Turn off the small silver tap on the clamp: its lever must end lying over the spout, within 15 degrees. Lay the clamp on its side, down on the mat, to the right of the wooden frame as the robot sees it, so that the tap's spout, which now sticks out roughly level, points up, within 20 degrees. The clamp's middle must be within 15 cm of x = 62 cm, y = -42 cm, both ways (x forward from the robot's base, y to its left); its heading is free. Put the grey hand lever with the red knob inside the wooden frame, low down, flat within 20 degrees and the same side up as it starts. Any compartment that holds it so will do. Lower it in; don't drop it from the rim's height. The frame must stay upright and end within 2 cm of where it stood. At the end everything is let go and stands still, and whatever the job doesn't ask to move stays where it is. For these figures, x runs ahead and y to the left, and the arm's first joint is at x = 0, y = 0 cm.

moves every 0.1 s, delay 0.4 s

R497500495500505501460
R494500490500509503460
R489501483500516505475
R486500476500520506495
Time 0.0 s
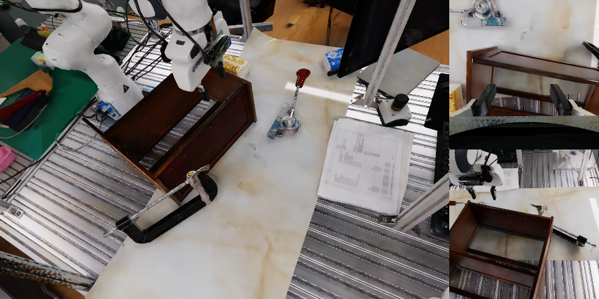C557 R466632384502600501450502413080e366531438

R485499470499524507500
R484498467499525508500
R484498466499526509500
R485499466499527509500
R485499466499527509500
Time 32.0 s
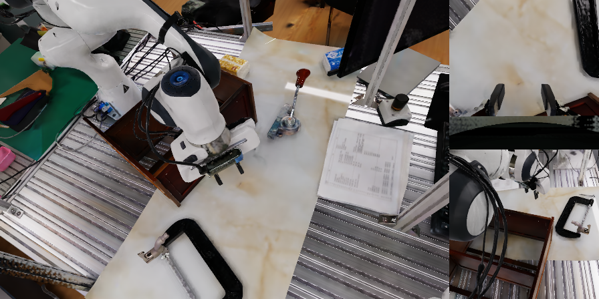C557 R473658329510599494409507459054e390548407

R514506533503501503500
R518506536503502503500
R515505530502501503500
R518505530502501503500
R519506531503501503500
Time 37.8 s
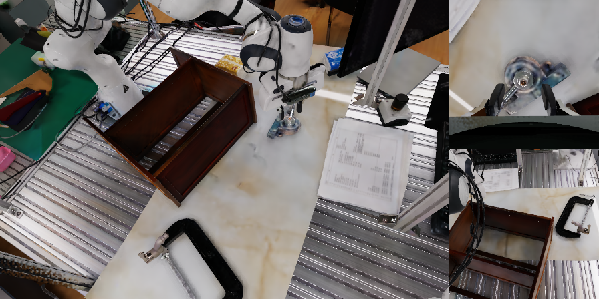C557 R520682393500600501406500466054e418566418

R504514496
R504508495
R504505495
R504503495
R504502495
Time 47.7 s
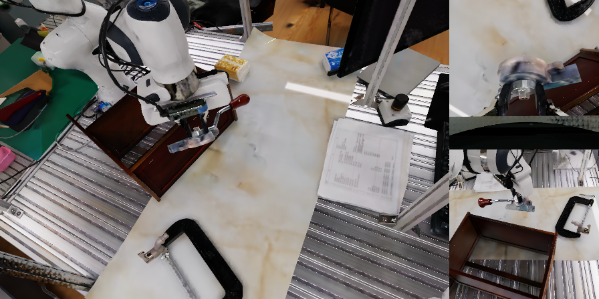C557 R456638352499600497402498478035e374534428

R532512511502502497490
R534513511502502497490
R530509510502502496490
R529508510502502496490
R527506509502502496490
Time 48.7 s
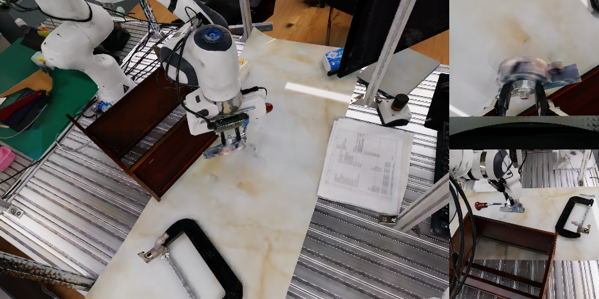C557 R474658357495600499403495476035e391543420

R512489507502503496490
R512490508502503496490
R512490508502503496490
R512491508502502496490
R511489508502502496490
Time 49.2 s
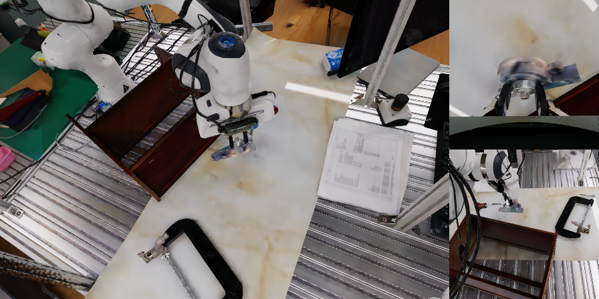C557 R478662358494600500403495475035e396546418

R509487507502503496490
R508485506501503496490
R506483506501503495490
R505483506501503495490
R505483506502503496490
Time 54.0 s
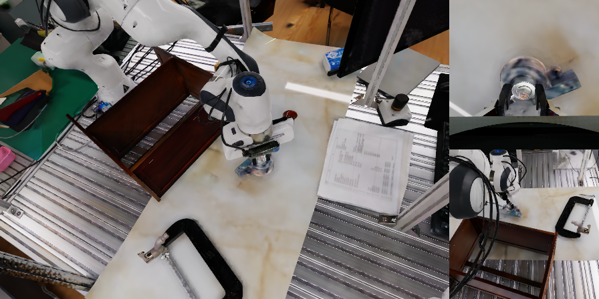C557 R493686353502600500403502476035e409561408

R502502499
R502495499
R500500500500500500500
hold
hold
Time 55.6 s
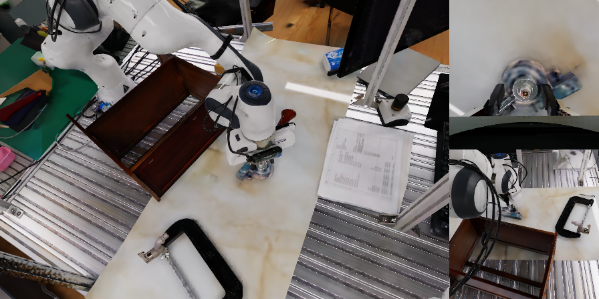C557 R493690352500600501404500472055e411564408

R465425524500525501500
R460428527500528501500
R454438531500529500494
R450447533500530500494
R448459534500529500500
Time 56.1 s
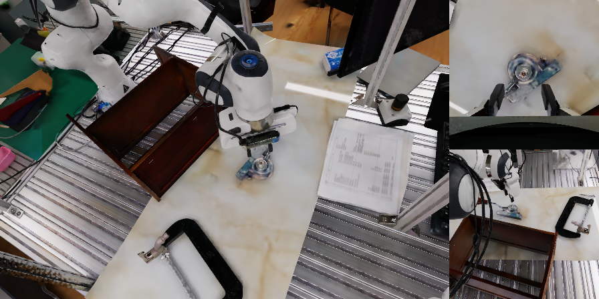C557 R492668353500600500401500485055e404554413

R447467535500528500500
R455477530500522500500
R454481530500521500500
R453483530500522500500
R459486526500519500500
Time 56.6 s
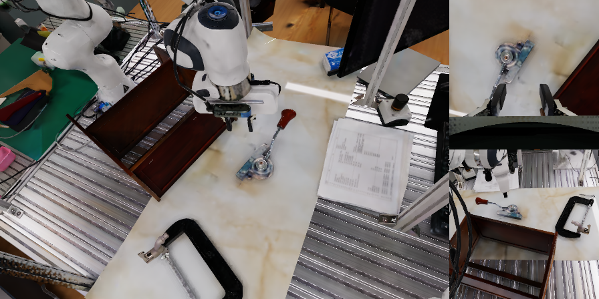C557 R480647360500600500402500519049e390541423

R455489528499518500500
R453493530499518500500
R458496527498515500500
R460500525498513500500
R464502522497512499500
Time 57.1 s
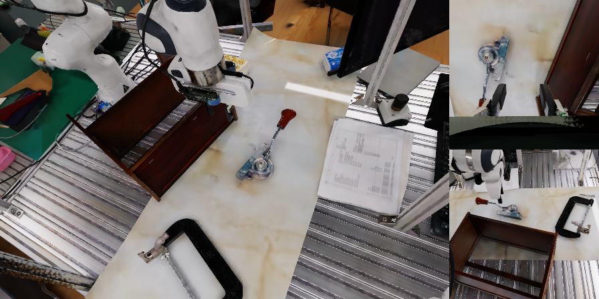C557 R468641367500600501409499543049e378535429

R467504519496511499500
R469504516496509499500
R475502512496507500500
R477500510496506500500
R479499508496506500500
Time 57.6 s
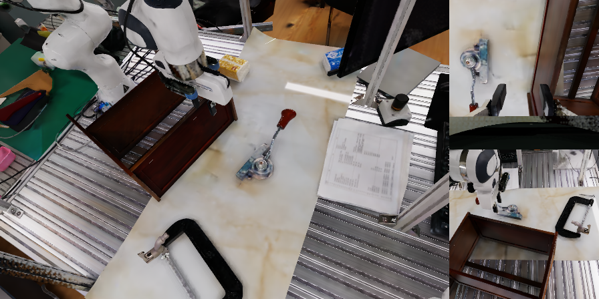C557 R457642375500600503417498556049e368532434

R480499507496505500500
R480500506496505500500
R480500506496505500500
R480500506495505500500
R481499505495505500500
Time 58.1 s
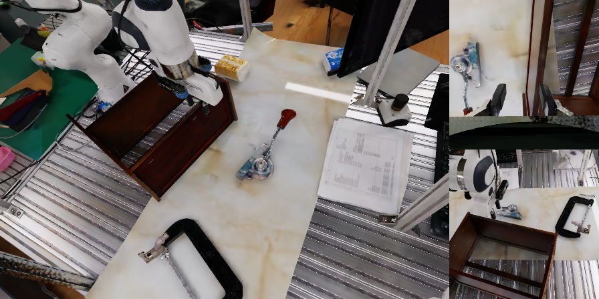C557 R452644379500600504421498562049e364531437

R483497504495504500500
R485496502495503500500
R487496501495503500500
R487496500495502500500
R487497500495502500500
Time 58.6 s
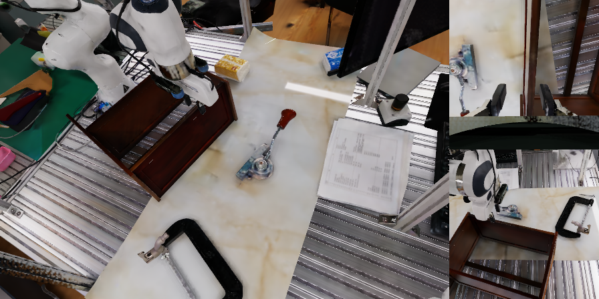C557 R450645381500600504423497564049e362531438

R489497501497502500500
R492497502
R496497501
hold
hold
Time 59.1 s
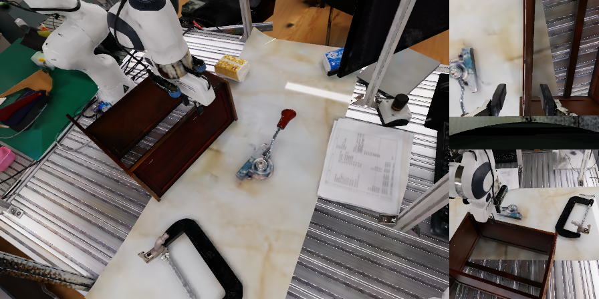C557 R448645380500600501424499565049e360531439

R502502499
R502502499
R502502499
R502502499
R502502499
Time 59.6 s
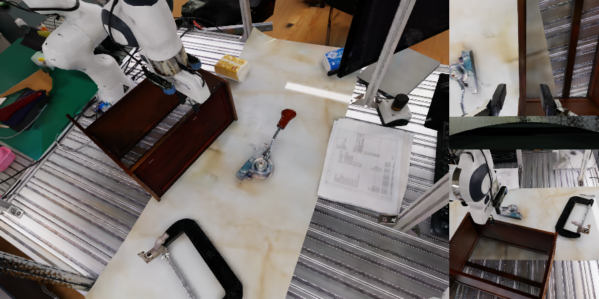C557 R446643381500600500425500566049e357531441

R502502499
R502502499
R502502499
R502501499
R502500498
R502499499
R502498499
R502498499
R502499499
hold
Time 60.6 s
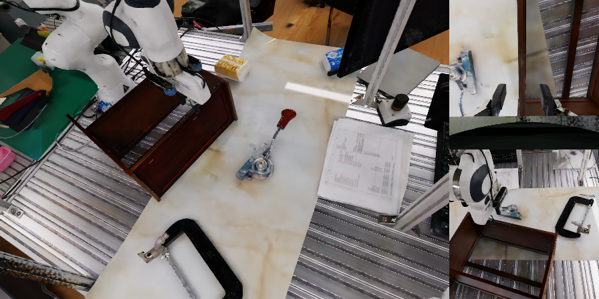C557 R446644381500600500425500566049e357531441

hold
hold
hold
hold
hold
R499512501
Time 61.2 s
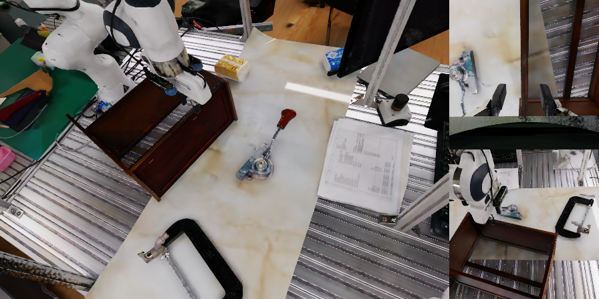C557 R446644381500600500425500566049e358531440

R499524501
R499535501
R499542501
R498540502
R498535503
R498526503
R498519504
R498511504
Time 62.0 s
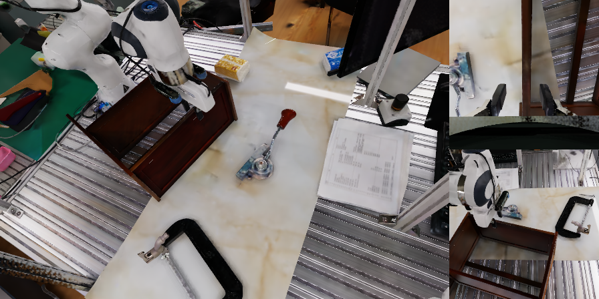C557 R447652380499600500425499566049e363531438

R497505505
R497502505
R497501505
R497501505500500497460
R497501505500500497460
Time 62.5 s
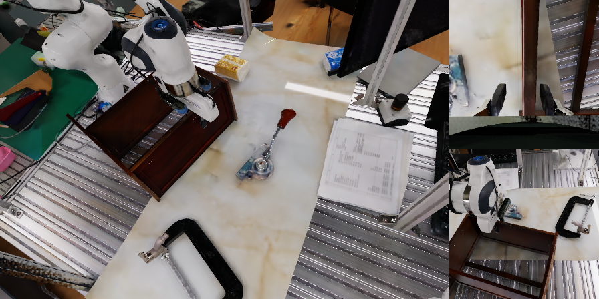C557 R447661380498600500425498566049e369532434

R497501505500500498466
R498499504500499498485
R498498504501499499488
R498498504501499499488
R498498504501499499488
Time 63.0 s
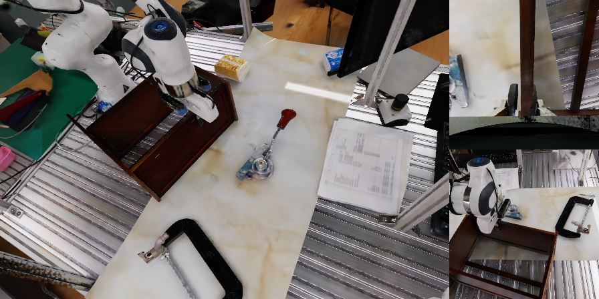C557 R447662380499600500425499567013e369532434

R498498504
R498498504
R500498503
R503498502
R509498500
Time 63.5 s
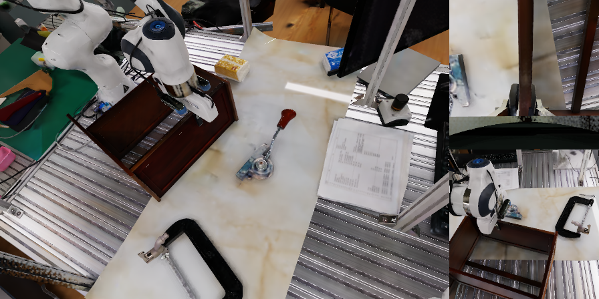C557 R447662380500600499425501566012e368532434

R514498498
R521498496
R527498494
R533498491
R536498488500499501490
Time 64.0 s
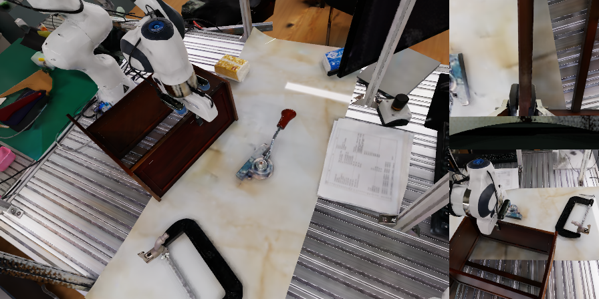C557 R447662380501600500425501566012e368532434

R537498487
R535498486
R531498487
R528498488
R525498489
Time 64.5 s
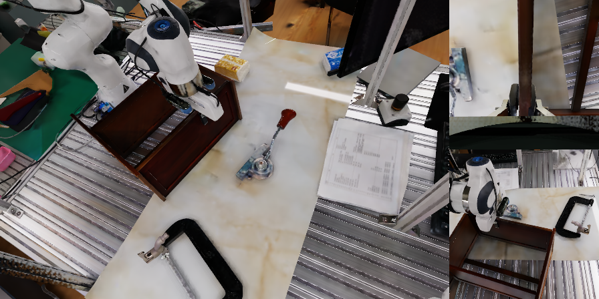C557 R452662380502600500425501566012e371533433

R524498489
R521498490
R521498490
R521498490
R519498491
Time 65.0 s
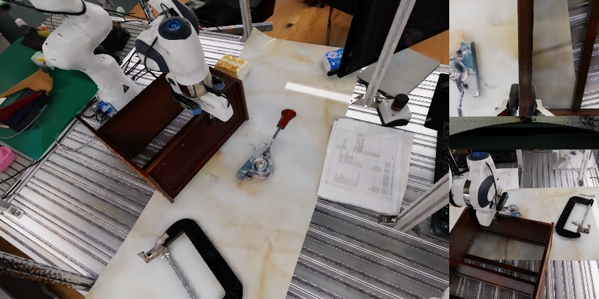C557 R458662379502600500424501565012e376534431

R517499491
R515499492
R514498492
R514498492
R514499492
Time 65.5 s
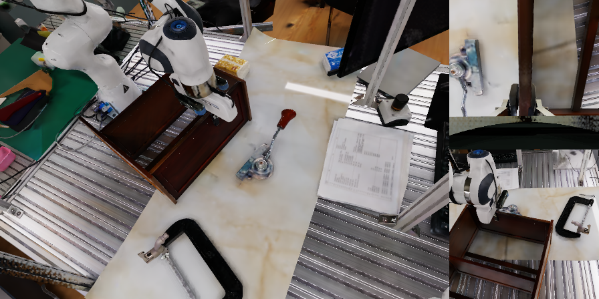C557 R460662378502600501424501565012e378535430

R512499493
R509499494
R504499496
R500499498
R497499499
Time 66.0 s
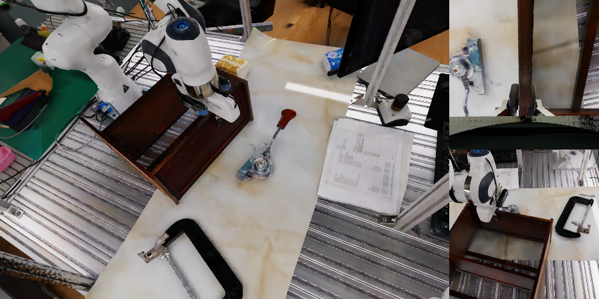C557 R462662377501600501423501564012e379535430

R495499500
R494499500
R494499500
R494499500499499501540
R494499500499499501540
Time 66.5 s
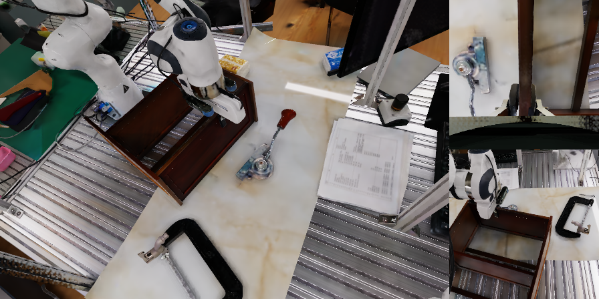C557 R466662376501600500424501565012e382536429

R497499499499499500534
R500499499499500498514
hold
hold
hold
R500502501
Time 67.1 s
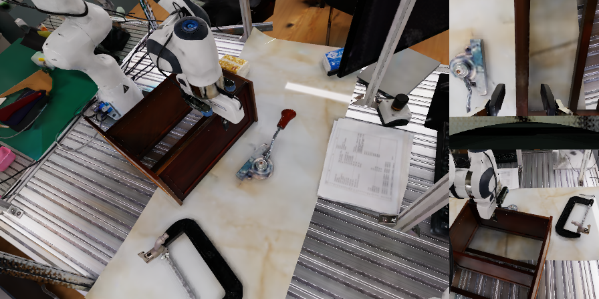C557 R464661376499600501424499565054e381536429

R500492501
R499482501
R501467501
R500456501500499500500
R506453496501496501500
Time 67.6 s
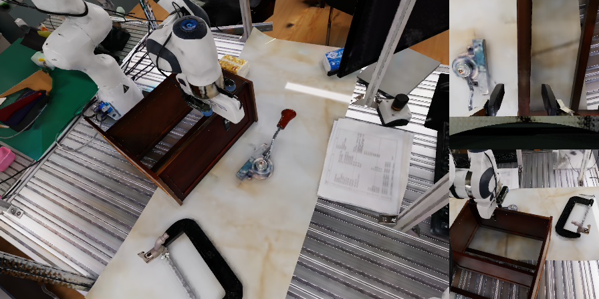C557 R464661376500600500424500565055e381536429

R513455489500492501500
R524468479500486501500
R533481471501480502500
R528493474501483502500
R532507470502481503494
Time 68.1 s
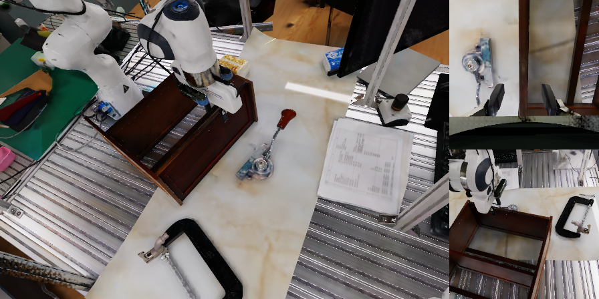C557 R465649376502600499423502564055e376534432

R535518467502478503494
R531519471502481503500
R532526470502480503500
R532531471502478503500
R527528475502481502500
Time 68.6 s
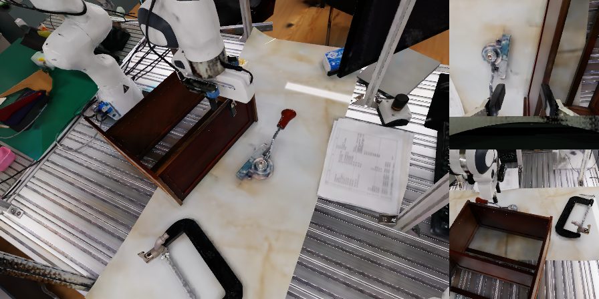C557 R473641369503600498413503549051e378535430

R529533474502480502500
R530536473502478501500
R527533477502481500500
R526539478502481500500
R525544480502481500500
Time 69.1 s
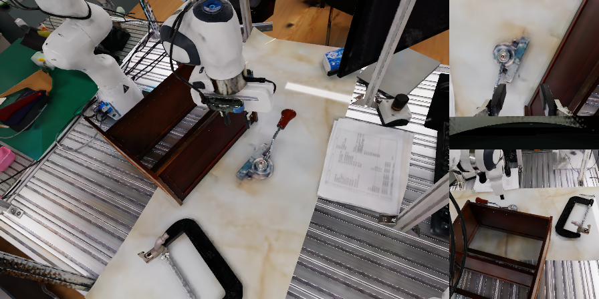C557 R481649362501600498404501527050e390541424

R522540483502484500500
R519541485502486500500
R516539487502488500500
R514536488502488500500
R512533489502490500500
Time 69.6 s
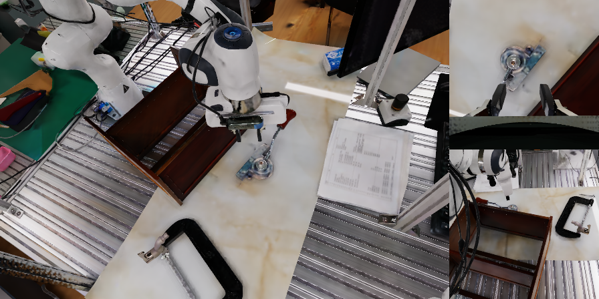C557 R487660356500600498400500505050e399547418

R511525490502492500500
R510522491502493500500
R509519492502494499500
R508519492502494499500
R508519493502494499500
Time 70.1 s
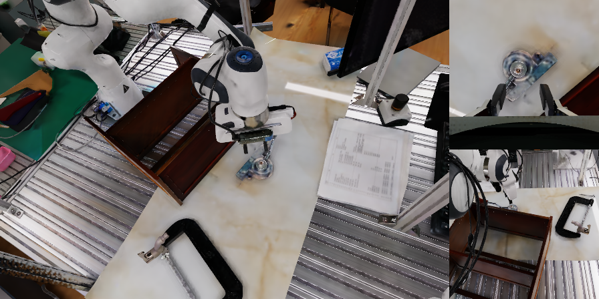C557 R490671354500600499400500494050e404553414

R508520493502494500500
R508520493502494500500
R508520493502495500500
R508517493502495499500
R507514493502496499500
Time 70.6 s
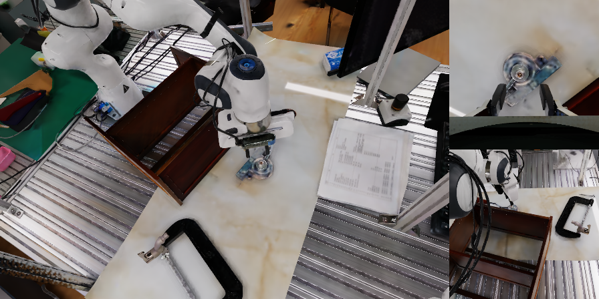C557 R491675353500600499401500490050e406556412

R507511493502497499500
R506509494502497500500
R506509494502497500500
R506510495502497500500
R505509495502497500500
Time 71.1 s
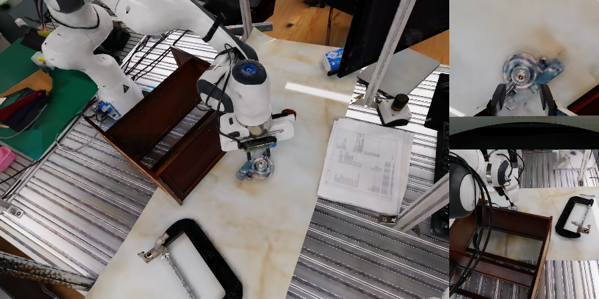C557 R491678353500600499401500487050e407557412

R503507496
R501504498
hold
R499498502
R499497502
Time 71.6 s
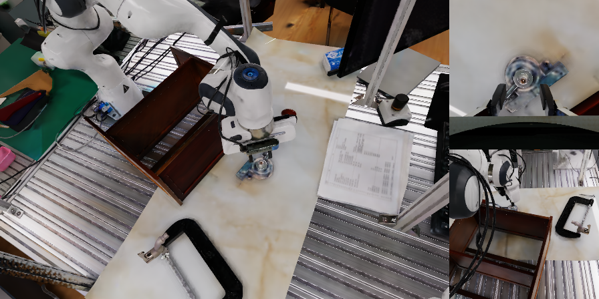C557 R493680352501600500401501485050e408559410

R499497502
R498498502
R498498502
R498498501
R498498501
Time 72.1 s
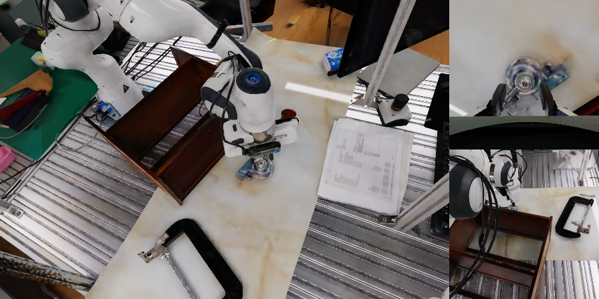C557 R493681351500600500401500484050e409560409

R498498501
R498498501
R498498501
R498499501
R498499501
R498500502
R498501502
R498501502
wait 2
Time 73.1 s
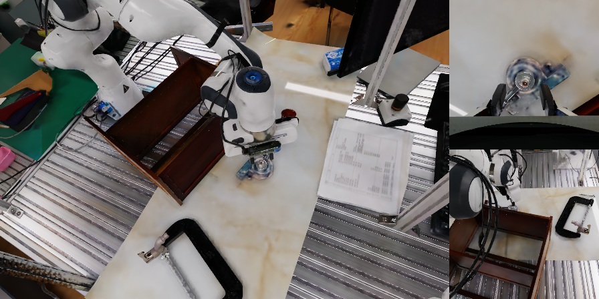C557 R493680351500600500401500484050e409560409

hold
hold
hold
hold
hold
hold
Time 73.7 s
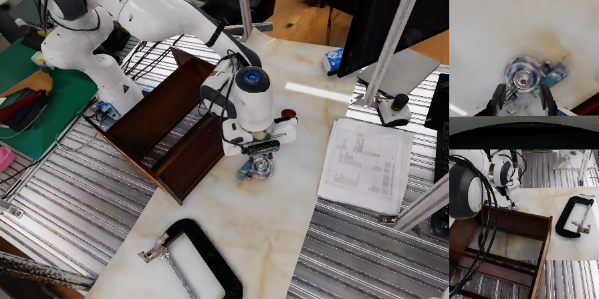C557 R493680352500600501401500484050e408560409

R500509498
R500518499
R500518499
R502522499
R503522498
R504522498
R504521497
R505519497
R505517497
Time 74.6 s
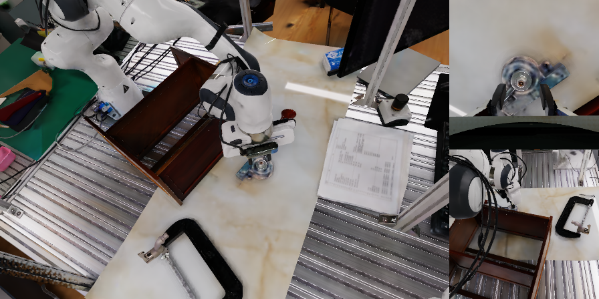C557 R492684352500600500401500484050e409561409

R505514497
R505513497
R505513497
R506512497
R506512497
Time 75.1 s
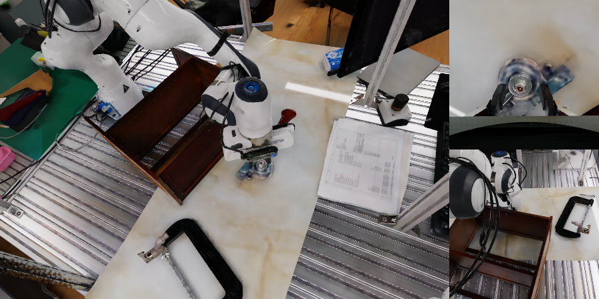C557 R491689352500600500401500484050e410563408

R506510497
R506509496
R506508496
R506507496
R506507496
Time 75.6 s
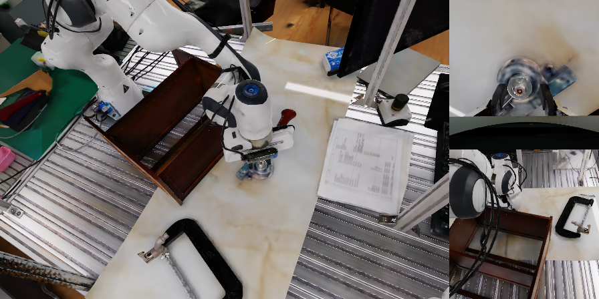C557 R491691353500600500401500484050e411564408

R506507496
R506507496
R506505496
R505503497
R503501498
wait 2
